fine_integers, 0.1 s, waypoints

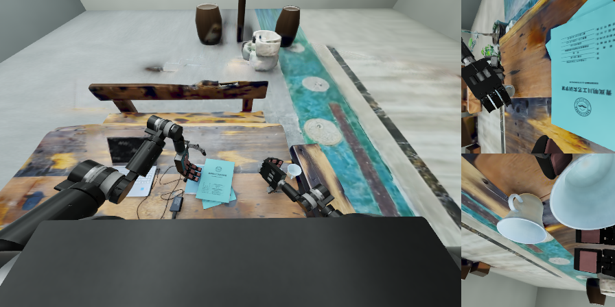R 526 -309 68, 18 8 -98, 97 -17 17, 50, tips -31 90 161, -13 156 181, -30 166 147, -32 181 117. L 579 166 176, 73 -39 -56, 64 9 77, 117, tips -34 -92 164, 53 -218 212, 48 -244 186, 48 -262 154. Base. Camera 112 2 963, 55 0 -84, -1 -100 0
52636,-30866,6836,23379,19888,2954,5008,-3107,8983,16089,-1309,15579,18111,-3038,16634,14723,-3157,18074,11674,57934,16563,17623,16331,14649,3910,11722,-3364,-9157,16356,5347,-21793,21175,4844,-24410,18620,4759,-26207,15357,0,0,0

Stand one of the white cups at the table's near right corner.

49329,-31925,10746,23382,19889,3103,4839,-3117,8967,16114,-1252,15579,18108,-3030,16641,14729,-3118,18147,11730,57951,16577,17637,16331,14649,3910,11742,-3424,-9114,16390,5360,-21799,21178,4851,-24414,18622,4743,-26202,15356,26,1,8
